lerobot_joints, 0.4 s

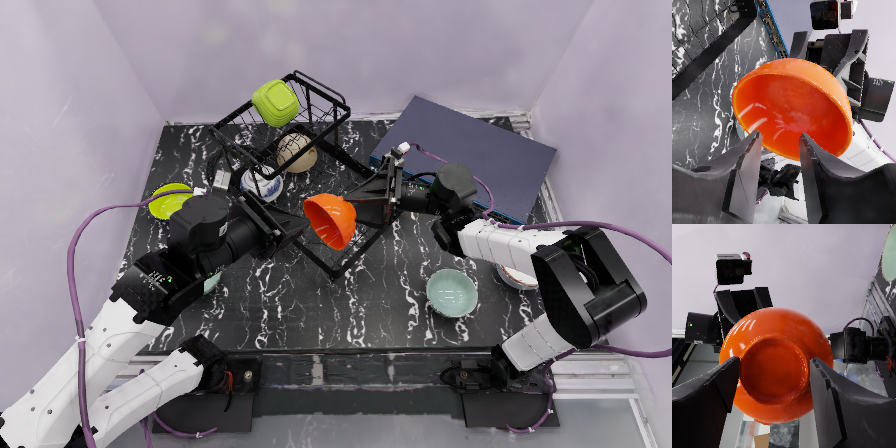R joints 27 91 44 54 -54 98, 263 12 270, 15 99 6, -2 6 -100, 52. L joints -37 45 52 -31 2 -73, 206 103 292, 72 -56 -40, 13 -46 88, 29. Camera -126 25 850, 51 2 -86, 0 -100 -2
{"right_j1.pos": 27.2, "right_j2.pos": 91.3, "right_j3.pos": 43.6, "right_j4.pos": 54.5, "right_j5.pos": -53.7, "right_j6.pos": 97.8, "right_grip.pos": 58, "left_j1.pos": -36.6, "left_j2.pos": 44.6, "left_j3.pos": 51.9, "left_j4.pos": -31.1, "left_j5.pos": 1.7, "left_j6.pos": -73.2, "left_grip.pos": 32}

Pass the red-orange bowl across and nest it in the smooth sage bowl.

{"right_j1.pos": 27.4, "right_j2.pos": 91.4, "right_j3.pos": 43.6, "right_j4.pos": 54.0, "right_j5.pos": -53.2, "right_j6.pos": 97.6, "right_grip.pos": 46, "left_j1.pos": -43.6, "left_j2.pos": 43.7, "left_j3.pos": 52.1, "left_j4.pos": -23.7, "left_j5.pos": -0.6, "left_j6.pos": -68.8, "left_grip.pos": 33}
